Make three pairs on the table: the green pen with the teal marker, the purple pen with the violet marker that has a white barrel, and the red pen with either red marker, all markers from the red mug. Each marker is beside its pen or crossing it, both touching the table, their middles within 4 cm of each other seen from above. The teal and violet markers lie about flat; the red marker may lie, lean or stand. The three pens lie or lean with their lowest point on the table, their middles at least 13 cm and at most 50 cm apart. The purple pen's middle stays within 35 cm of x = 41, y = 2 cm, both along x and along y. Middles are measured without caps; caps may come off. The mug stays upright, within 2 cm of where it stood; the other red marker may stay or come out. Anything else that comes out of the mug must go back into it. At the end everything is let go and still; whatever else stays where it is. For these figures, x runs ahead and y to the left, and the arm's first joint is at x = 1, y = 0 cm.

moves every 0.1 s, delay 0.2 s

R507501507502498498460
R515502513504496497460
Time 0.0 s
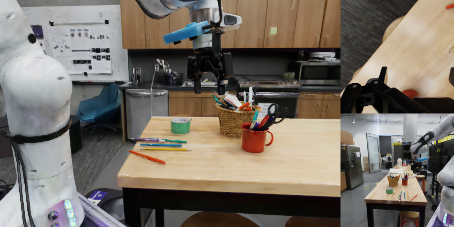C515 R526533403505599489444512582085e420434356

R526503523507494494460
R532505530509492493460
R532505530509492494464
R534505532510491494474
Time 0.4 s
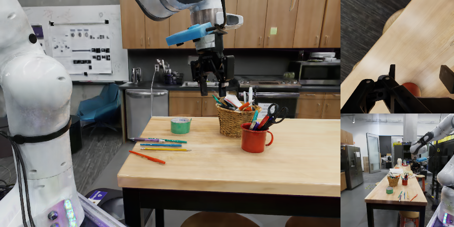C515 R532533407512599493442512580054e423434357

R537504534510491494484
R538503535510490493493
R540503536510490493500
R541504537510490493500
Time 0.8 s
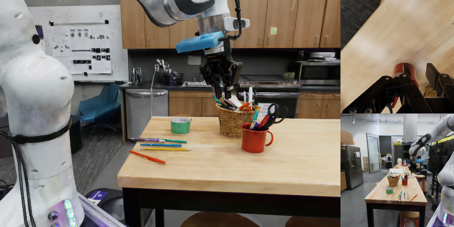C515 R540534414519598503437510577027e427434360

R541504536510490493500
R539504534509491493500
R536503530508492493500
R531502526507493494500
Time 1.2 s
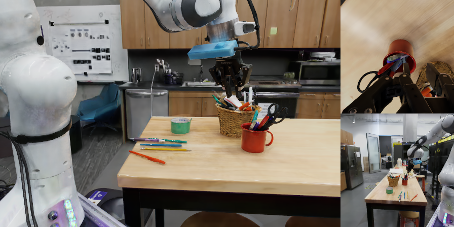C515 R552536425526595516430508571027e435433365

R527501522506494495500
R522500518505495496500
R519499516504495496500
R516499514503496497500
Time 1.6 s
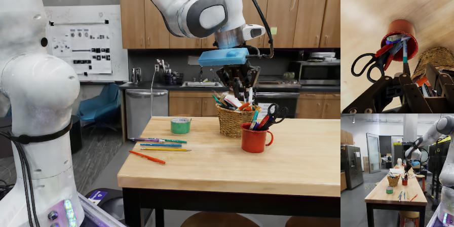C515 R559537431530593523427507568027e441434369

R514499512503496497500
R514499511503497497500
R513499511503497497500
R513499510503497497500
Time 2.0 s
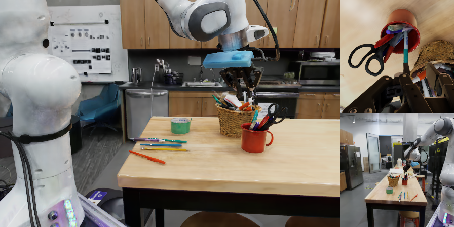C515 R562537434531591526425507566027e443434372

R511499509502497498500
R509499507
R507498505
R506498504
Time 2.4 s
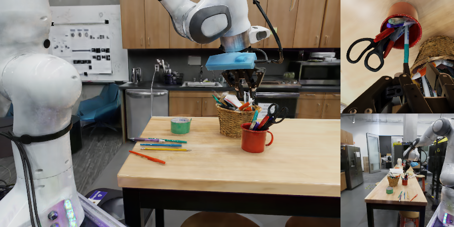C515 R564538435532590528424507565027e445435373

R505498504
R504498503
R503499502
hold
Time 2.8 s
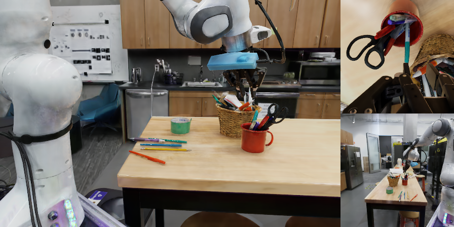C515 R565537436533590529423507564027e445435374

hold
hold
hold
hold
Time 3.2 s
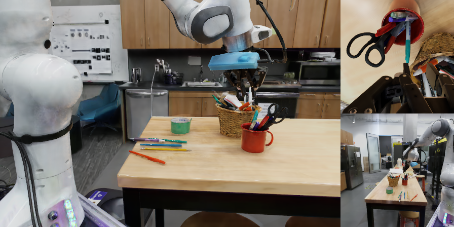C515 R566537436533590529423507564027e446435375

R504514503501502500493
R508527506501504499493
R513540509501504499494
R514546510501504499500
R514544510500504499500
R513533508500503499500
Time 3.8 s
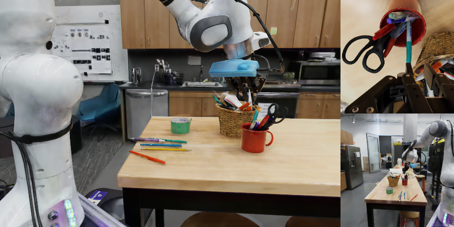C515 R568545438535589531426506567020e450437380

R512525509
R510518509
R509515507
R508512505
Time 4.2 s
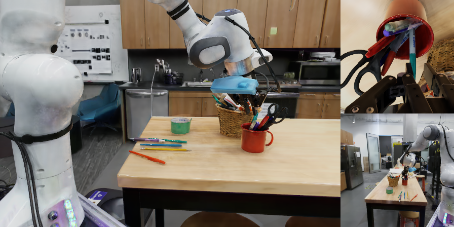C515 R570554440536589529428507569020e455440387

R507510504
R507509503
R507509503
R506509503
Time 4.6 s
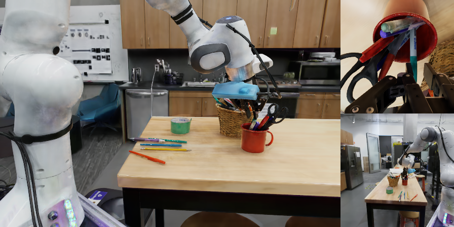C515 R572558442536589529428507569020e458442391

R506509503
R505507502
R504505501
R503502500
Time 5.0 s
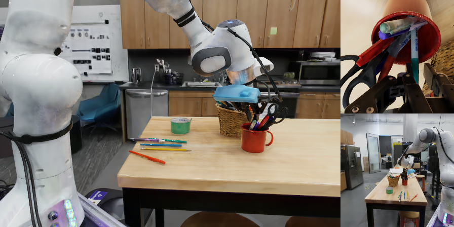C515 R574561443536589529427507569020e460444393

R502501500
hold
hold
hold
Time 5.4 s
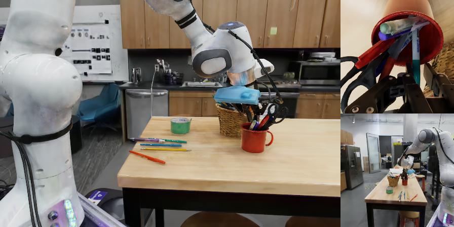C515 R574561443536589529428507569020e461444393

hold
hold
hold
hold
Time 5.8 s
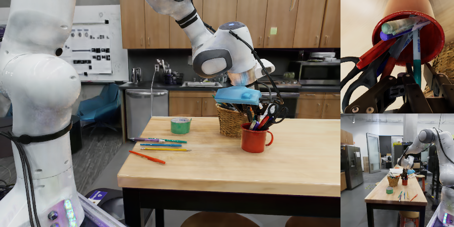C515 R574561443536588530428507569020e461444393

hold
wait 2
R500499500500501500480
R500499500500501500480
R500500500500501500482
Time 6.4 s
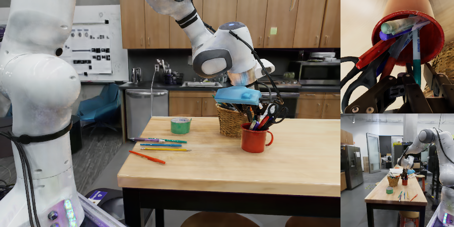C515 R574561443536588530428507569019e461444393

R499500500500500500492
R499500500500500500493
R499500500500500500493
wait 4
R497498497504500497493
R496496495507500495493
R493494491510500492493
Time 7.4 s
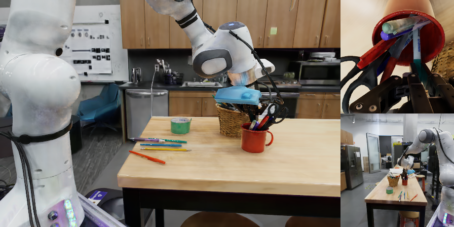C515 R575561443537588530428507569008e461444393

R491493489509499493492
R488492487510498492492
R488492488508498493492
R487491487510497492492
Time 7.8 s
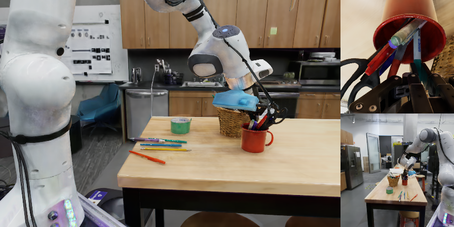C515 R574560442544582537430505571008e461444391

R490491489509497492492
R489488488513497490492
R488481487516497488492
R486473485519497485492
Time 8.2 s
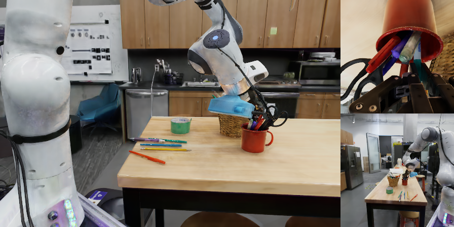C515 R572559439550574544431504572008e460442388

R487457485517497487492
R488441486513497488492
R488427491510497491492
R487419495508497492492
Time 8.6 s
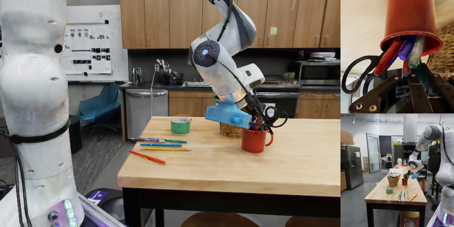C515 R571554436557561555431500572008e456439382

R486416496506497495492
R485417494504498497493
R477434484
R467452477
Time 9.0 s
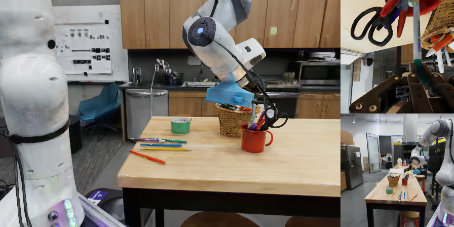C515 R570530434561552560430501571008e443435374

R459469471
R456480467
R457484466
R461487469
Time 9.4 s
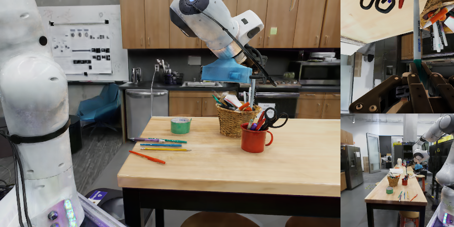C515 R565519429562551560430501571008e432433367

R465488473
R472490479
R476492483
R480493485
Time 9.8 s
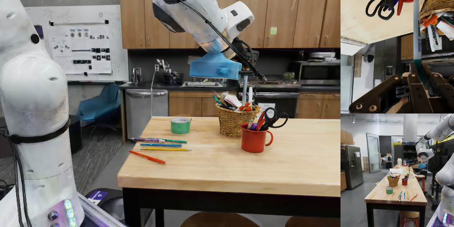C515 R556516421562551560430501571008e421434360

R483494487
R485494487
R486494488
R486495489
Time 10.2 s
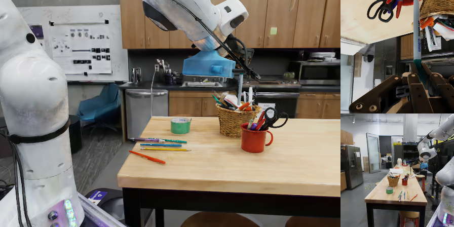C515 R552514418562551560430501571008e414435356

R486495490
R487495491
R490495493
R492496495
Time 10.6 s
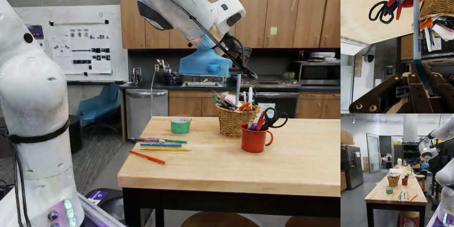C515 R550514416562551560430501571008e412436355

R493497496
R494497497
R495498497
R495497498
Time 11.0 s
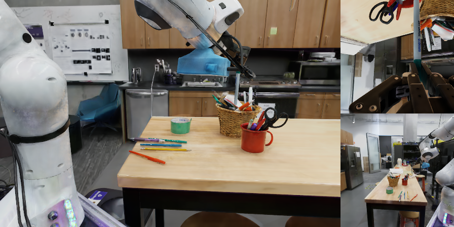C515 R549513415562551560430501571008e410437354

R496497499
R497498500
hold
hold
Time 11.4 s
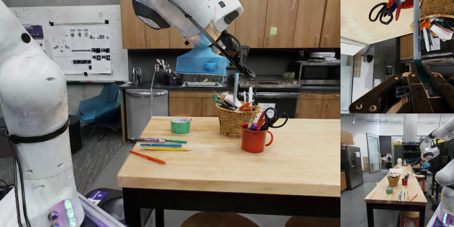C515 R548512414561551560429501571008e408437353

hold
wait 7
R498505503500501503493
R495509507500502506493
R488517513500504511493
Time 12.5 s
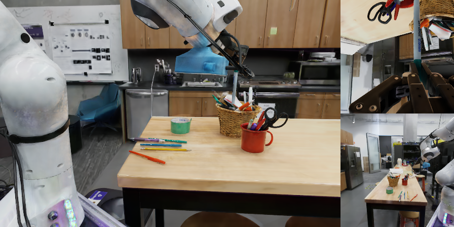C515 R547512414561551561429500571008e407437353

R482524519500505515493
R477530524499507518493
R474533525498509520493
R481527518498508516493
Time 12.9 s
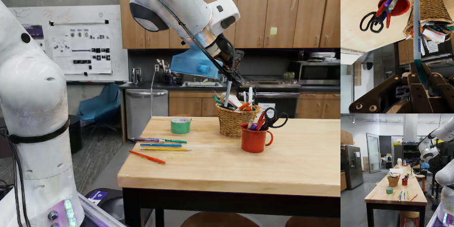C515 R544516418556556561431491572008e408437354

R481527516498509516493
R481528516498509517493
R485523512498508514493
R482526516498508515493
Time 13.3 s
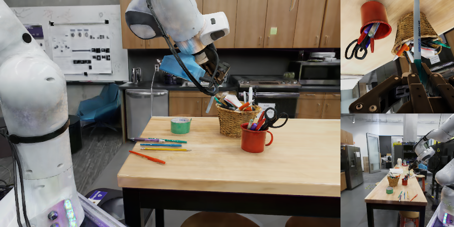C515 R537525425548567557439479576008e408437357

R479528519499508517493
R483523516499507515493
R481525518499507516493
R480527520500508518493
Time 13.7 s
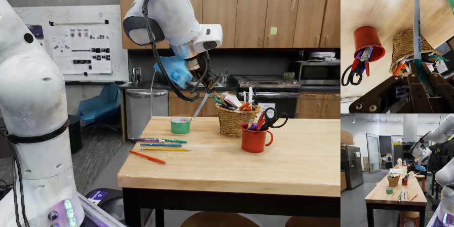C515 R531532430540574553449470580008e409436361

R484522518500507515493
R482524520500507516493
R481525523500508517493
R485520521500506514493
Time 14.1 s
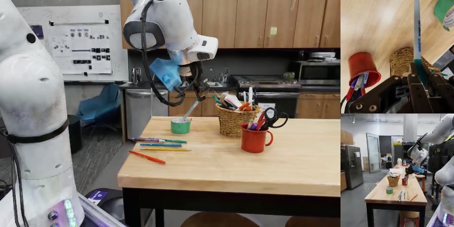C515 R524541436530581551461462584008e412435365

R485521524500506516493
R483523527500507518493
R488519523501506515493
R486522526500507516493
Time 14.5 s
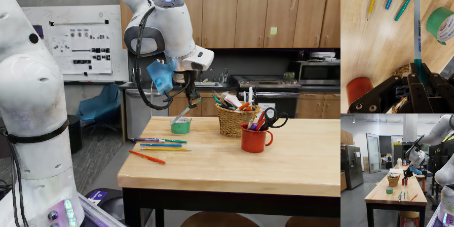C515 R518547440520585549472457586008e415435367

R484524528501508518493
R487519525501506515493
R485522527501506516493
R483525530501507518493
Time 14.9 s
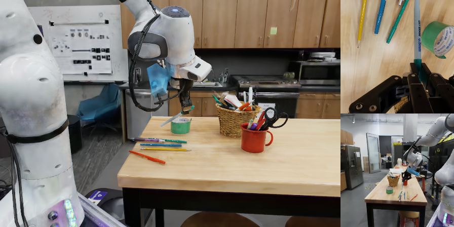C515 R512554445509587548485453587008e420434371

R486521527501506515493
R488524526501506514493
R491525524502506513493
R492525523502506512493
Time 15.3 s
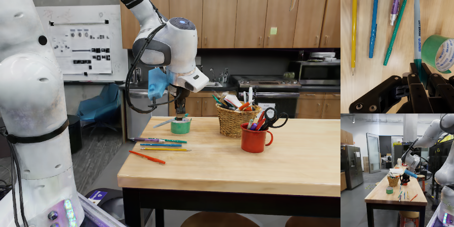C515 R507561450498588547498453588008e428434375

R494521522502505510493
R496518520503504508493
R497514519503504506493
R498511517503503504493
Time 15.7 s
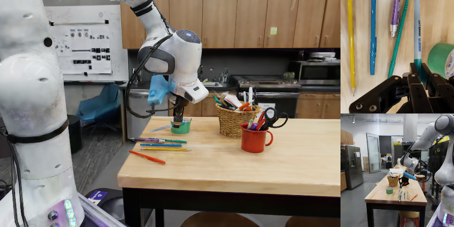C515 R505569452490588547506454588008e436434378

R499509516503502503493
R500508515503502503493
R500508515503502502493
R500508514503502502493
